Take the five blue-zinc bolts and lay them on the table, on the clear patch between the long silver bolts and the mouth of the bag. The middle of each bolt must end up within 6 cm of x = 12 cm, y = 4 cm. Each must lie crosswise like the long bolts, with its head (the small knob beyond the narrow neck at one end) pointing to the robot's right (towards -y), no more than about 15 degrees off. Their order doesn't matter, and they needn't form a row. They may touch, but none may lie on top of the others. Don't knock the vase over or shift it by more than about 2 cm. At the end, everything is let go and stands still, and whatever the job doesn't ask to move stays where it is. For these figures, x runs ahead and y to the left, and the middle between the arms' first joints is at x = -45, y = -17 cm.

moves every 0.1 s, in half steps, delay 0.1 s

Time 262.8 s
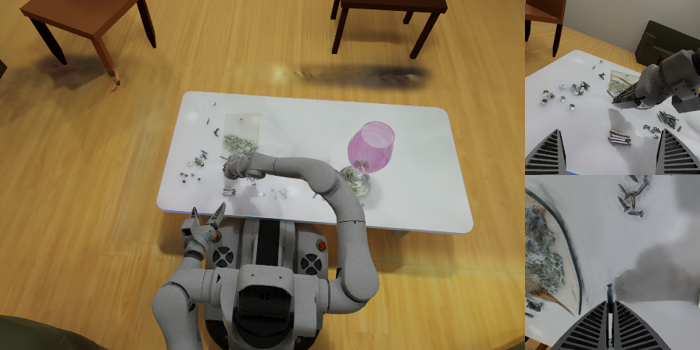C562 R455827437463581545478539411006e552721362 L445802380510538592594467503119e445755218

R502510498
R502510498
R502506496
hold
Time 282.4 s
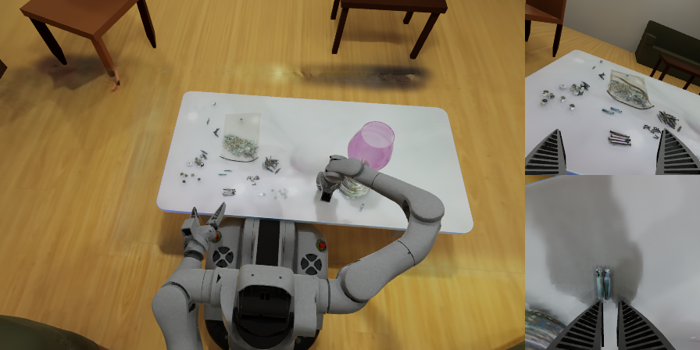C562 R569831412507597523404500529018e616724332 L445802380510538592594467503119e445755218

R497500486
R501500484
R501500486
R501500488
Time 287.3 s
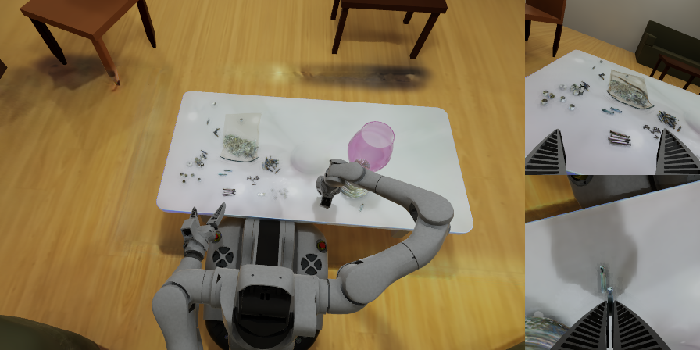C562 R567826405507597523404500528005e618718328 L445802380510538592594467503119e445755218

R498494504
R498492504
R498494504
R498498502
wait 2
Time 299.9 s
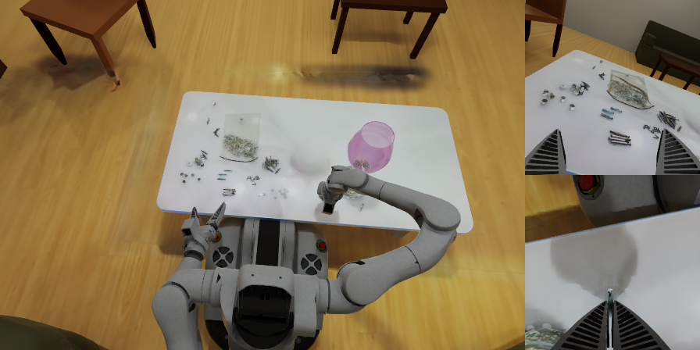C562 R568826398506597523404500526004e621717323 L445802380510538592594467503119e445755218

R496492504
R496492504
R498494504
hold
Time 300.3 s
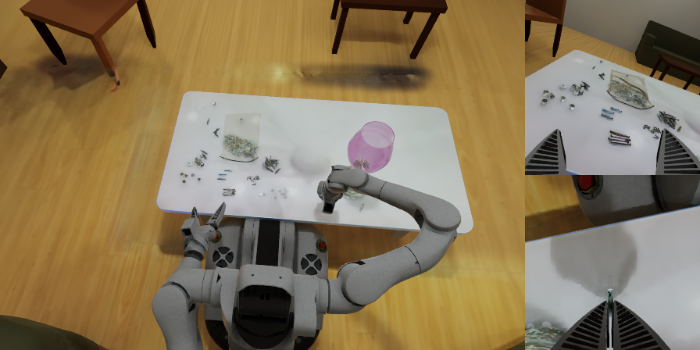C562 R568825398506597523403500526004e621717324 L445802380510538592594467503119e445755218

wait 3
R480494506500490500496
R461490511500480498496
R426484522500466498496
R404480530500454498496
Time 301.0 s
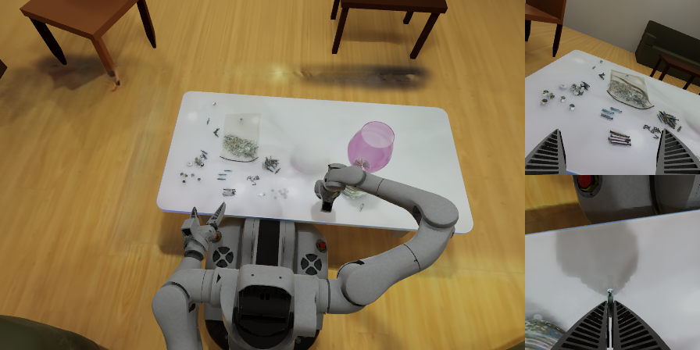C562 R563823400505597523401501517004e618715328 L445802380510538592594467503119e445755218

R384480533500444496496
R376484534502440494496
R368488535502438494496
R368490533502436494496e412508575
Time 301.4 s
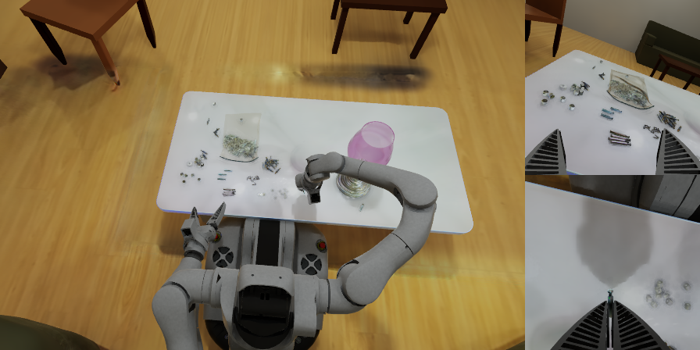C562 R540818408498597525402504480004e606711342 L445802380510538592594467503119e445755218

R368494533503436494496e407518568
R372506526503438494496
R370508527503438494496
R370506527505438494496
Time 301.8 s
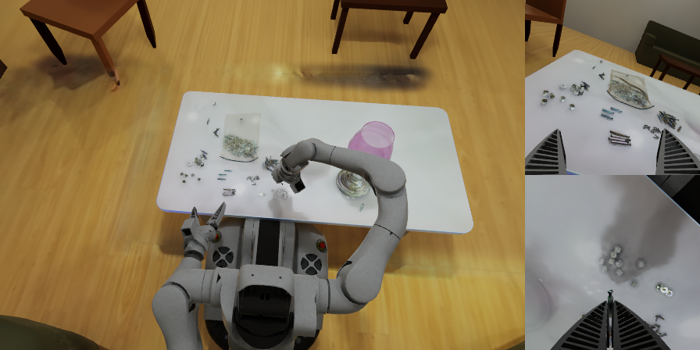C562 R514815417491596527420509440004e588712355 L445802380510538592594467503119e445755218

R374512524505440494496
R373516522507442493496
R375522522507444493496
R373526522509444493496
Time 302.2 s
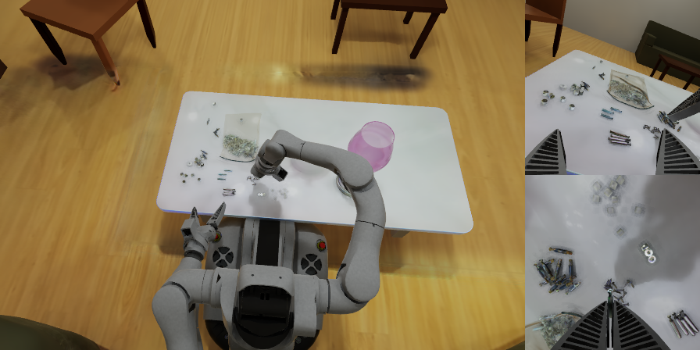C562 R489816424483595528452517414004e567714361 L445802380510538592594467503119e445755218

R389536521509450493496
R399540516508456495496
R427544510506468498496
R446548504504478498496
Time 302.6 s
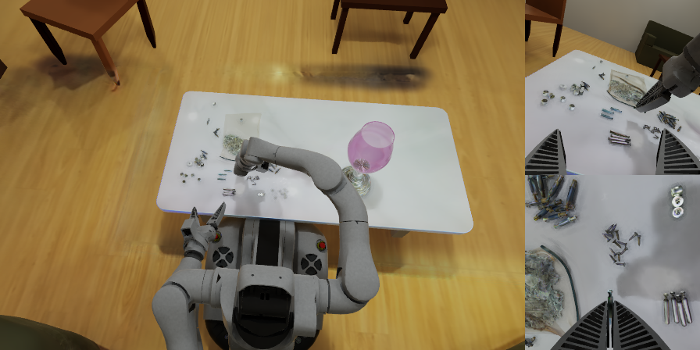C562 R469821430478593528482525405004e551717362 L445802380510538592594467503119e445755218

R472546500502486498496e475542494
R486538495500492498496e488538495
R495528490
R499520492
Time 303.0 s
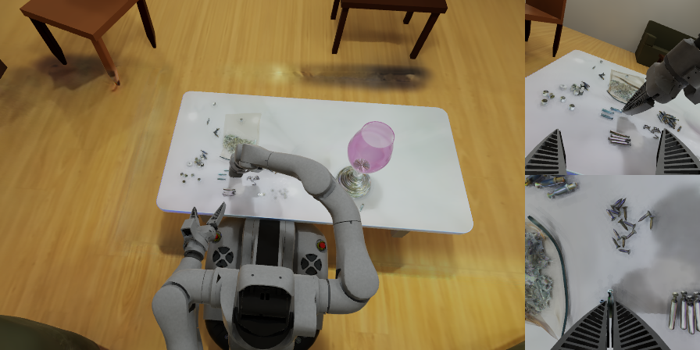C562 R464828431477593528491527404004e545723361 L445802380510538592594467503119e445755218

R498510494
R498506496
R500506496
R500506496
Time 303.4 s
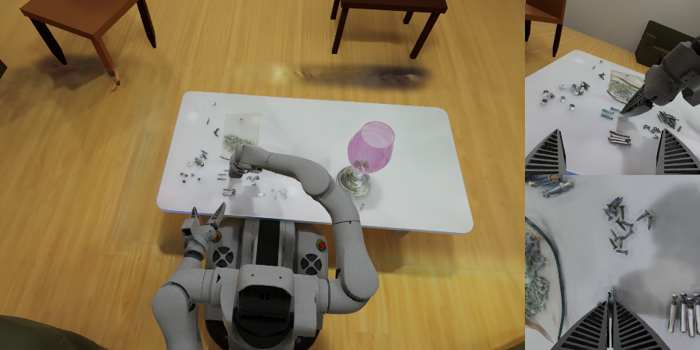C562 R464829431477593528491527404004e545724361 L445802380510538592594467503119e445755218

R500506496
R500506496
R500504496
hold
hold
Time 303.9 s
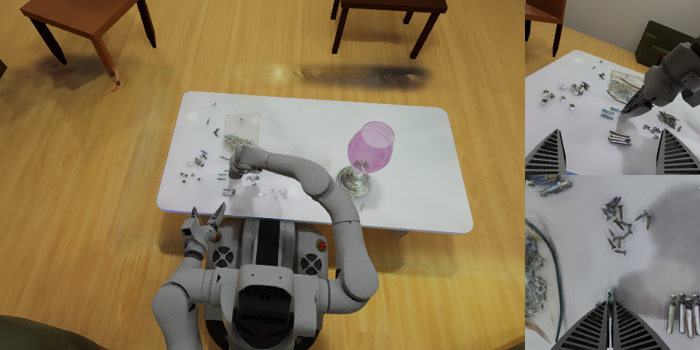C562 R464830430477593528491526404004e545724361 L445802380510538592594467503119e445755218

R502502500500500500516
R502502500500500500516
R502500500500500500514
hold
hold
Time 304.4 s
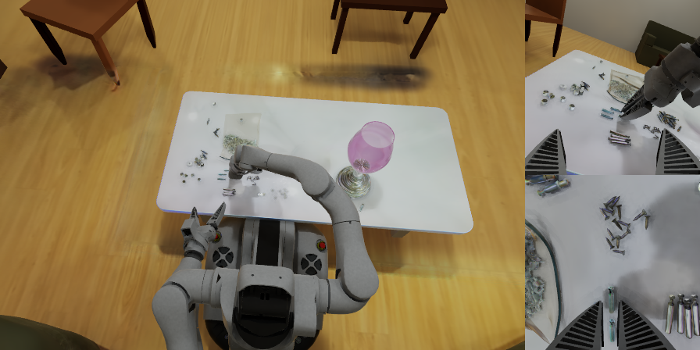C562 R464830430477593527491526404019e545724361 L445802380510538592594467503119e445755218

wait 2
R506488500500502500500
R512476497498504500500
R539464491492512501500
R563456483486520501500
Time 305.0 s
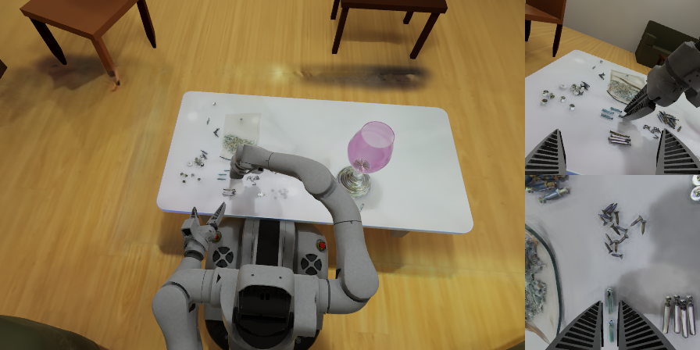C562 R466828428477594526489524404019e548723361 L445802380510538592594467503119e445755218

R598458474482530501500
R620460468480536502500
R633468461478540500500
R631472457478540498500
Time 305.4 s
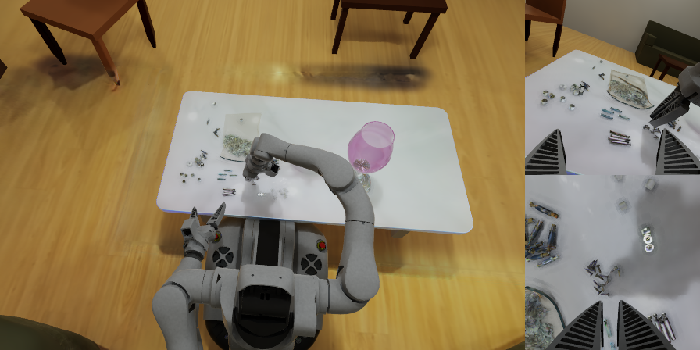C562 R485821421481597517469511405019e561717362 L445802380510538592594467503119e445755218

R628478451480540496500
R626480450482540495500
R626484446484540495500
R624486444486540495500e590462467
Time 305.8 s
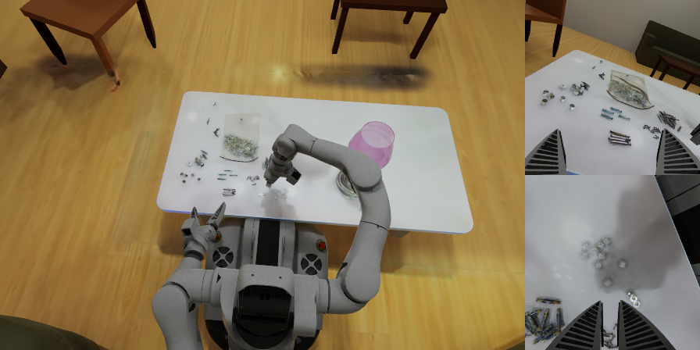C562 R510818410487599507444499417019e577714359 L445802380510538592594467503119e445755218

R622486442488542495500e589452459
R621480452494542495500
R621484452496544494500
R622490448495546492500
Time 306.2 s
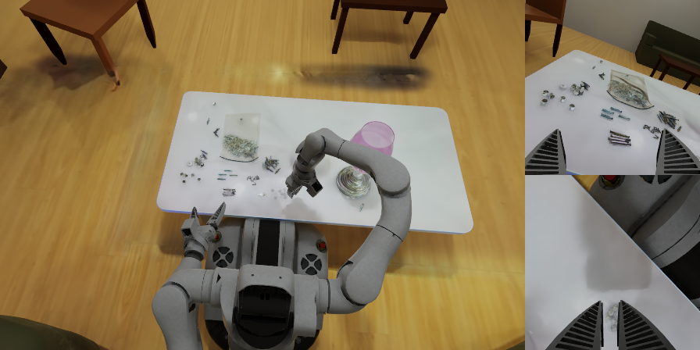C562 R534817397492600501423494437019e594707351 L445802380510538592594467503119e445755218

R621490452497548492500
R619490458502550494500
R622492466505552494500
R622494474509554493500
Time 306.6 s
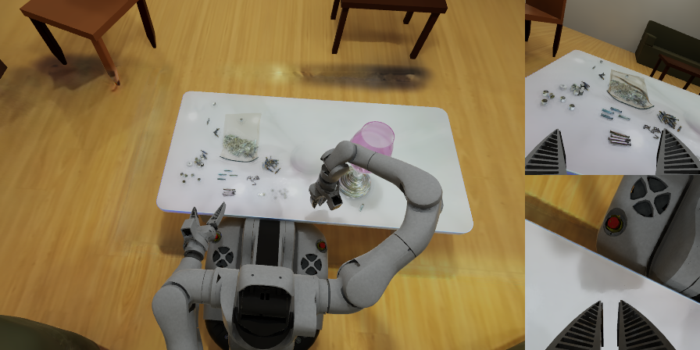C562 R562818385500600500404500471019e613704333 L445802380510538592594467503119e445755218

R620496490514558495500
R616498501516560497500e558546393
R616500517518560497500e544554400
R614508521518562499500
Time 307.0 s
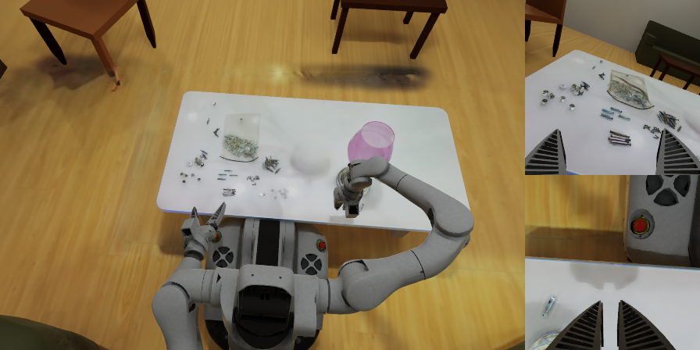C562 R584818384505600508400505506019e623708316 L445802380510538592594467503119e445755218

R601508532518554501500
R587508537518546501500
R571506532514536499500
R556506526512528499500
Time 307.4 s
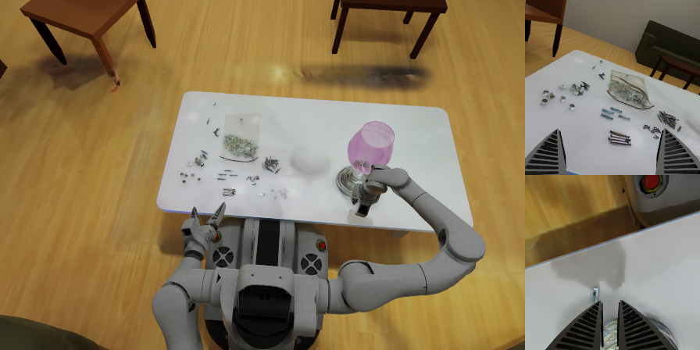C562 R603820390510598517408502540019e627716304 L445802380510538592594467503119e445755218

R538504519508518499500e501488492
R525504512504512502500e500478498
R512484523506506502500
R503488514
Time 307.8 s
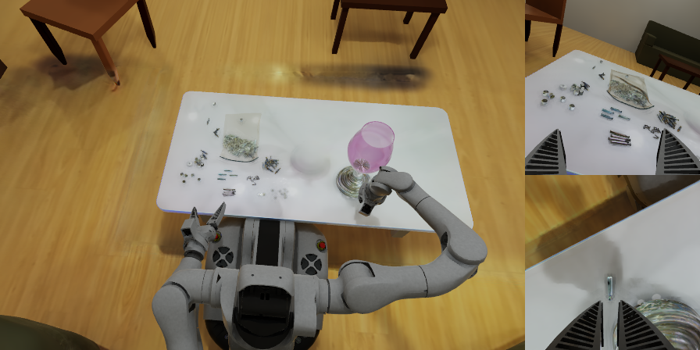C562 R611821394513597520414500551019e628716301 L445802380510538592594467503119e445755218

hold
hold
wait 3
R497516492
R495530486
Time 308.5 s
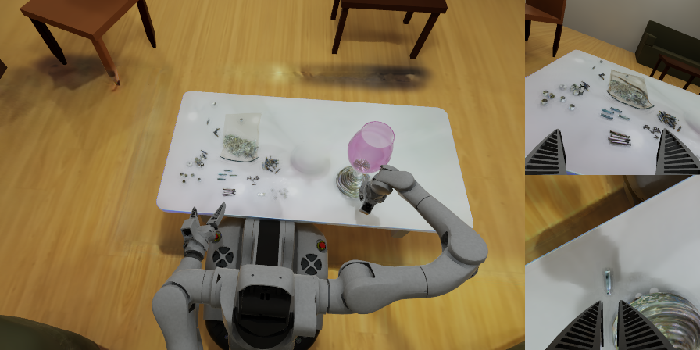C562 R610821394512597521414500551019e628716301 L445802380510538592594467503119e445755218

R495524486
R495522488
R497524490500498498500e500492502
R497526488e500490502
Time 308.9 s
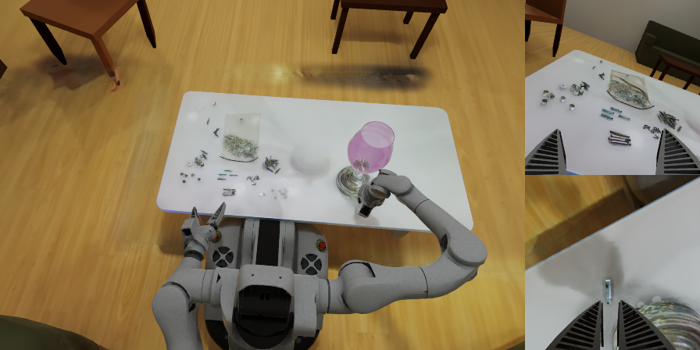C562 R609826391512597521414500552019e628717300 L445802380510538592594467503119e445755218

R498508502
R500506504
R500512500
R502514498
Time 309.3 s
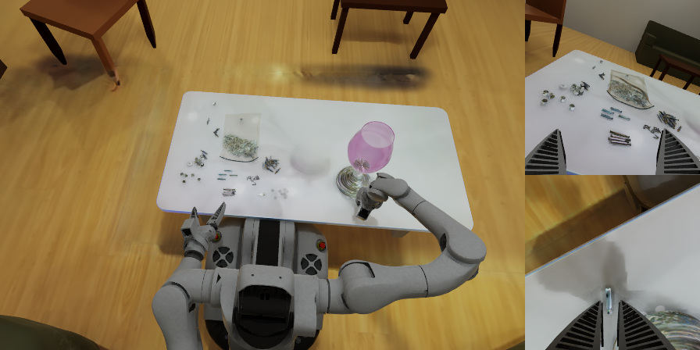C562 R609828391512597521414500551019e628716300 L445802380510538592594467503119e445755218

R502514498
R502512498
R502510498
R502508500
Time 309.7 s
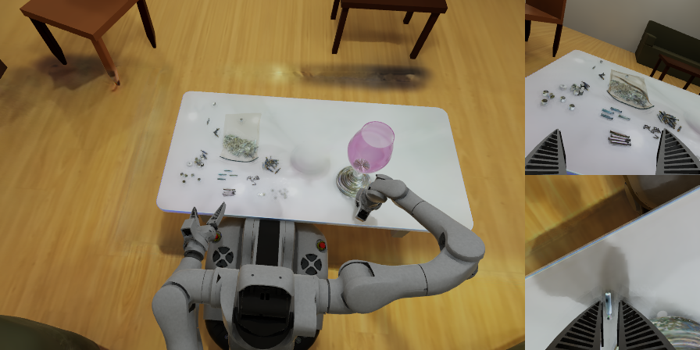C562 R609831391512597521414500551019e628716301 L445802380510538592594467503119e445755218

R502504500
hold
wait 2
R502502500
hold
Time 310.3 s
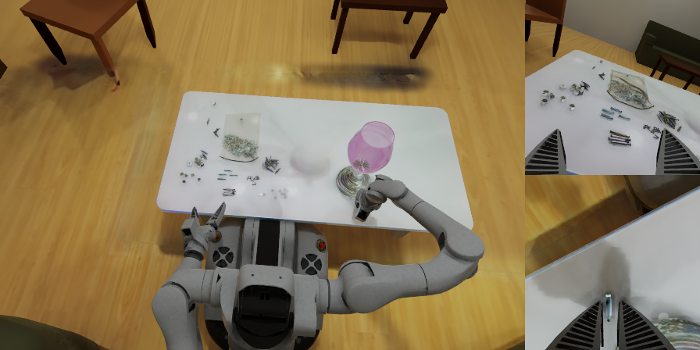C562 R609831391512597521414500551019e628716301 L445802380510538592594467503119e445755218

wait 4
R500502502
hold
hold
hold
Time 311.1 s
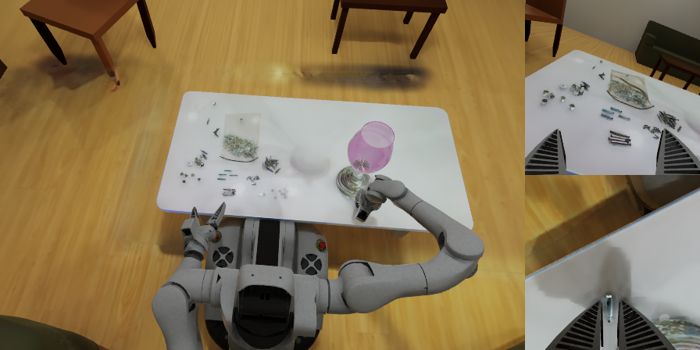C562 R609832391513597521414500551019e628716301 L445802380510538592594467503119e445755218

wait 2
R500502500500500502480
R500502500500500502480
R500502500500500500495
R500502498500500500495
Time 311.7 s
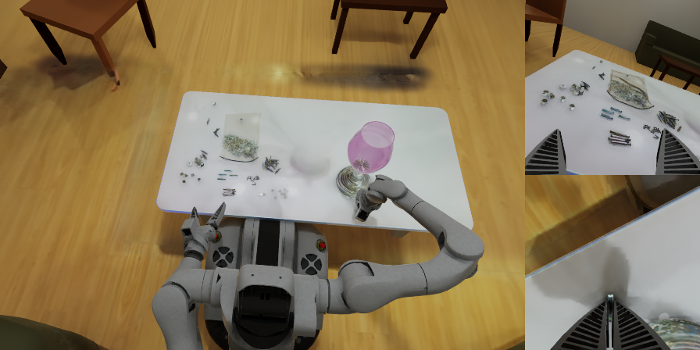C562 R609832391512597521414500551005e628716301 L445802380510538592594467503119e445755218

R500502498500500500495
R500490498
R500480498
R500466498
R498460496
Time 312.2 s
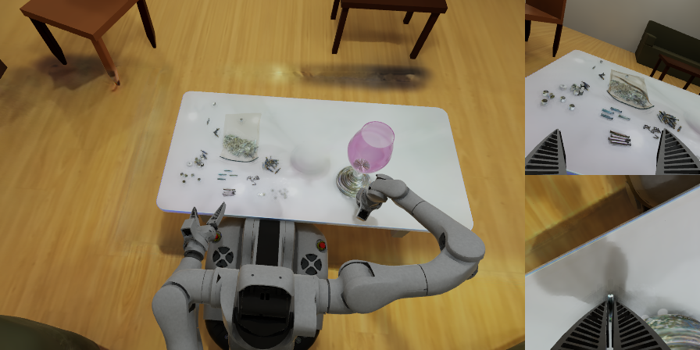C562 R609829391513597521414500551005e628716300 L445802380510538592594467503119e445755218

R498474496
R498490498
R500500494
R500500494
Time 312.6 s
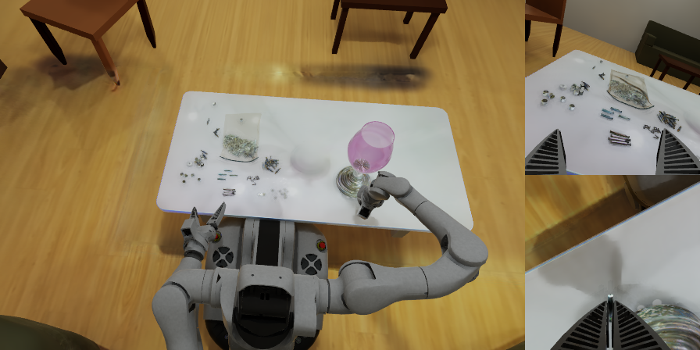C562 R609825392512597522414500551005e628716299 L445802380510538592594467503119e445755218

R500500494
R500502494
R500502496
hold
hold
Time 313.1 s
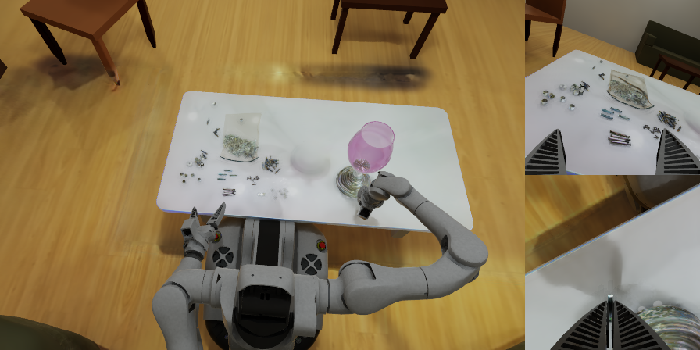C562 R609825391512597521414500551005e628716299 L445802380510538592594467503119e445755218

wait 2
R480498496498500504495
R457494491497500508495
R425490490495500512495
R405486494495502516495
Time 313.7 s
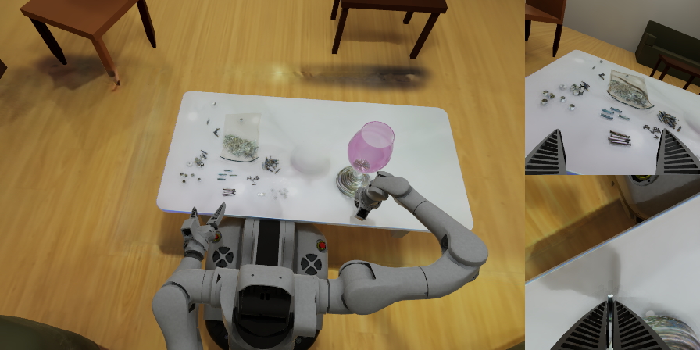C562 R603825389508598519414497551005e628715300 L445802380510538592594467503119e445755218

R385486495491508519495
R373486498490514521495
R372490506485518517495
R370494511483522515495
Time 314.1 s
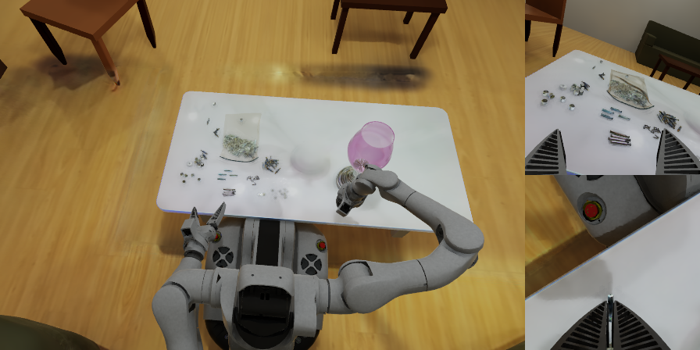C562 R579821388495599512420489558005e626711309 L445802380510538592594467503119e445755218

R373498520481526514495
R376502526481530512495
R376502534483532507495
R377504536482534505495e432518600
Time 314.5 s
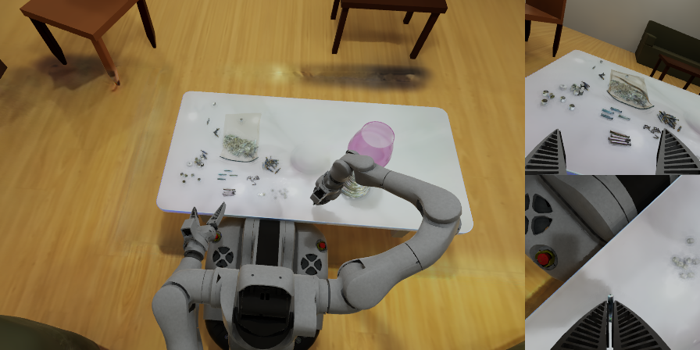C562 R553819392485599501435489575005e617706328 L445802380510538592594467503119e445755218

R377506540484536503495e423528595
R381512536484538501495
R379512540488538499495
R375508546492538499495
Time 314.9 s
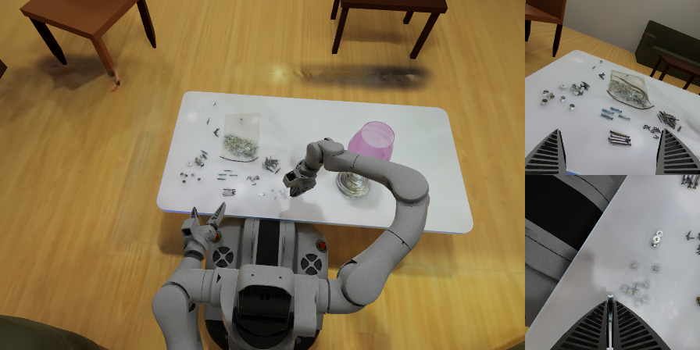C562 R529818401482598495457497590005e602709346 L445802380510538592594467503119e445755218

R374510548498538498495
R374512548502536498495e390548553
R375514544506536498495e387556541
R375520540508536497495
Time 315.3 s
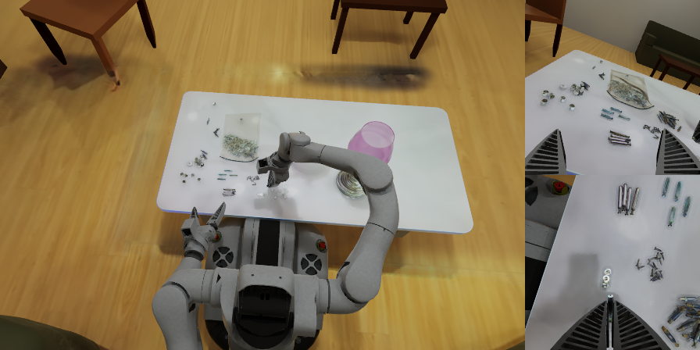C562 R505818411481598500483497599005e580715358 L445802380510538592594467503119e445755218

R375524538514534499495
R371522539518532501495
R388528527516528499495
R401532518516522499495
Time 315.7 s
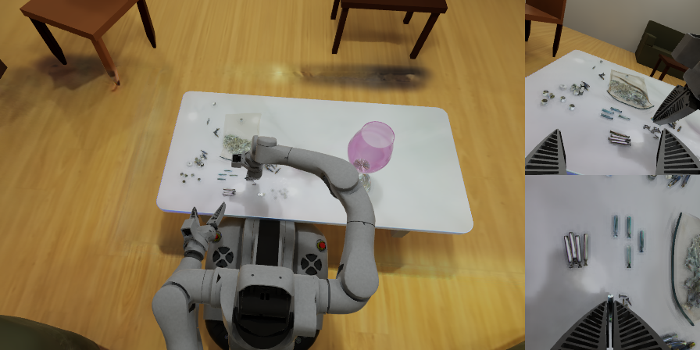C562 R479821422484597517510485598005e556726361 L445802380510538592594467503119e445755218

R425534510514516501495
R442534503510512501495
R466528501504506502495
R480522498502502502495
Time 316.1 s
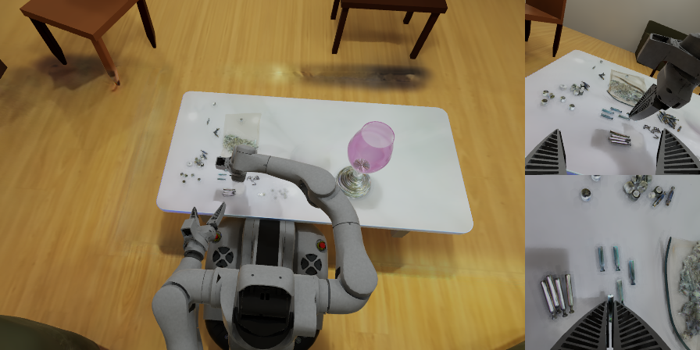C562 R468826424485596525518477596005e543734359 L445802380510538592594467503119e445755218

R490514501
R492508503
R494502502e496490502
R496500504e498488502
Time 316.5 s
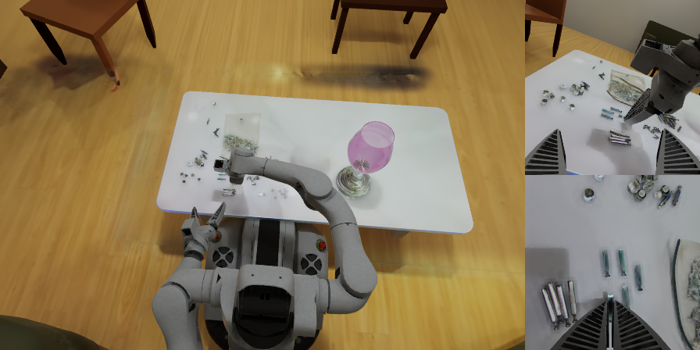C562 R466830423485596525519478596005e541736358 L445802380510538592594467503119e445755218

R499494510
R498494506
hold
hold
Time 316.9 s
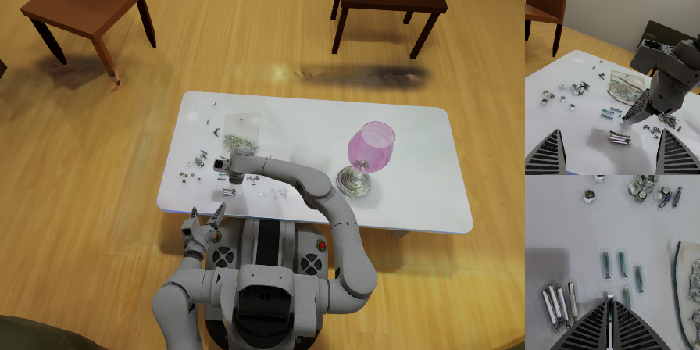C562 R466829424484595526519477595005e541735358 L445802380510538592594467503119e445755218

hold
hold
R500500500500500500515
R500500500500500500515
R500500500500500500513
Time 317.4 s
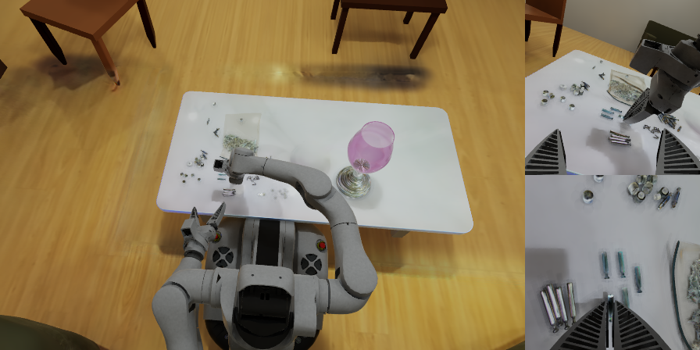C562 R466829424485595526519477595011e541735358 L445802380510538592594467503119e445755218

hold
hold
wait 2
R500486500
R502472500
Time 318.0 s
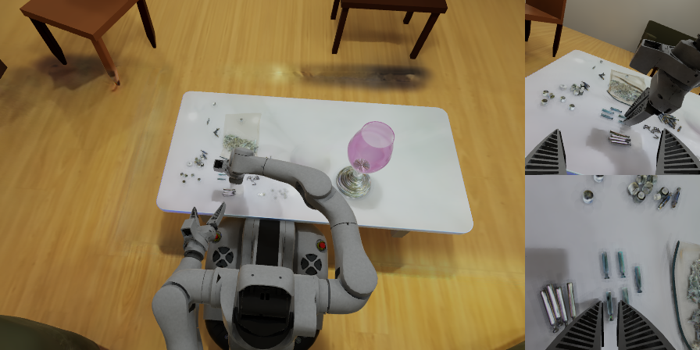C562 R466828424485595526519476595018e542733359 L445802380510538592594467503119e445755218

R512442501
R526420500
R534422503
R536436503e537440513
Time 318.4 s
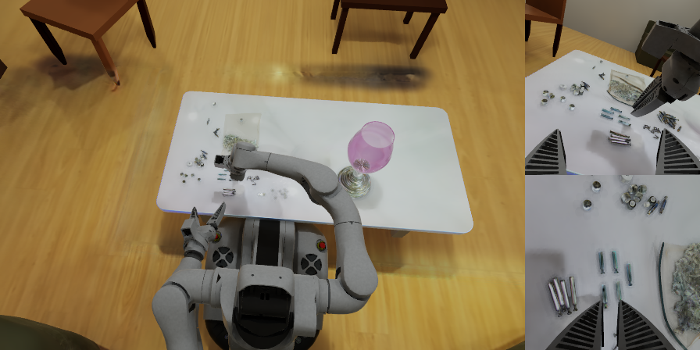C562 R469818424485595526519476595018e545728360 L445802380510538592594467503119e445755218

R522460502e525450508
R513474513
R503490508
R502498502
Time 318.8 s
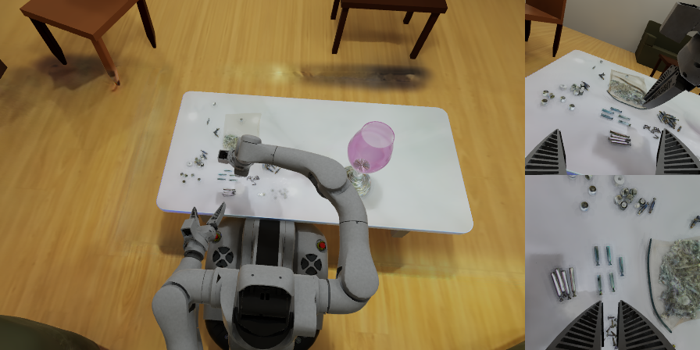C562 R473811424485595526519477595018e549721362 L445802380510538592594467503119e445755218

hold
hold
hold
hold
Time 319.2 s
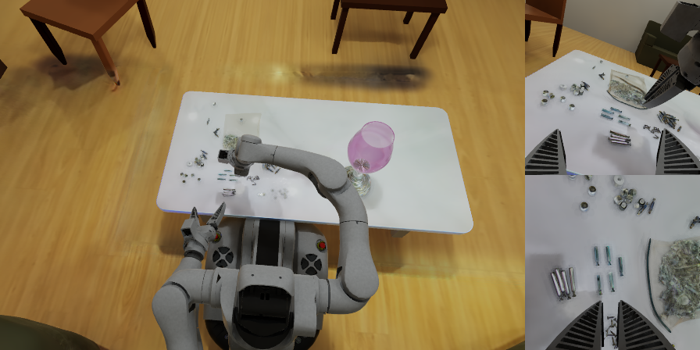C562 R473810424485595526519477595018e549721362 L445802380510538592594467503119e445755218

hold
hold
hold
hold
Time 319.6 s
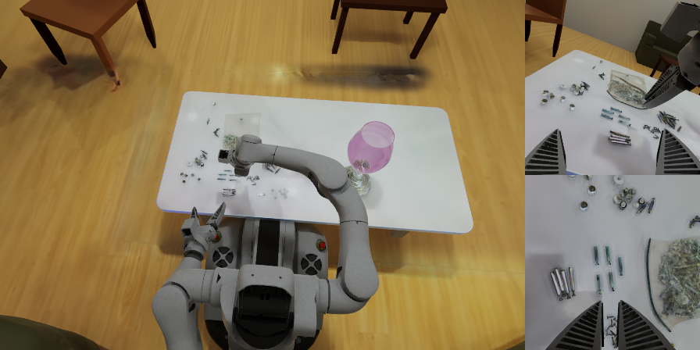C562 R473810424485595526519477595018e549721362 L445802380510538592594467503119e445755218

hold
hold
hold
hold
